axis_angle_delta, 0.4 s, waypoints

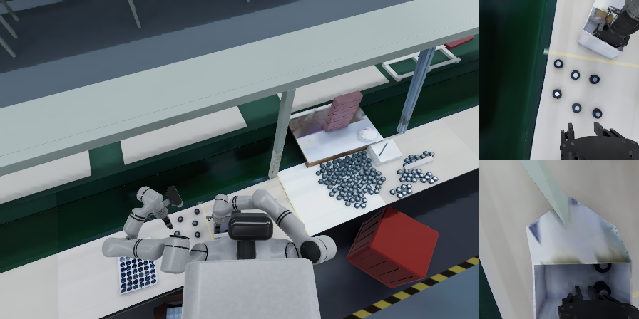R 221 150 20, -2 14 -99, -100 -7 1, 19. L 207 366 158, 0 0 -100, -86 -50 0, 43. Camera -190 3 1409, 51 2 -86, -1 -100 -2

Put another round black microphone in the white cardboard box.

right position: 0.4 -0.8 2.4; rotation: -0.36 -0.35 -0.87 0.1; gripper: 4.3
left position: -0.3 -0.2 -1.9; rotation: -0.01 0.02 -1.00 4.7; gripper: 4.3
